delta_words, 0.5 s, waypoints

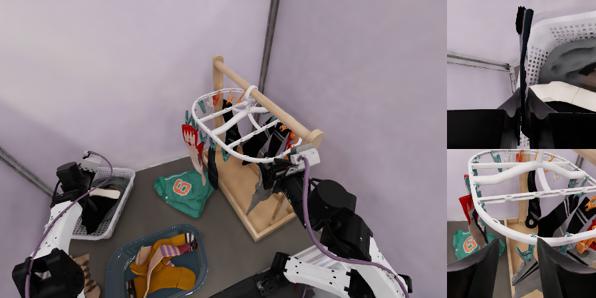R 130 430 345, -35 -6 94, 94 -1 35, 42. L -615 706 481, -48 42 77, 77 63 13, 4. Camera 916, 0 73 68, 100 0 0

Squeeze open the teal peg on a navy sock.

R right 0 tipaway 0 open 1 L right 6 down 49 away 9 tipnear 12 ccw 2 tipleft 10 close 4
